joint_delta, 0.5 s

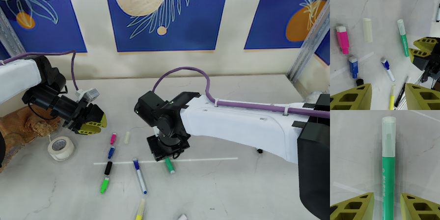R joints 46 127 101 -50 7 25, 351 25 38, 24 8 -97, 34 -94 0, 27. L joints 5 129 108 -82 47 18, 404 215 108, -10 -73 -67, -7 -67 74, 33. Camera 40 38 560, 68 -3 -73, -4 -100 0

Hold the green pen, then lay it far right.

R500515473535500501501 L500500500500500500501
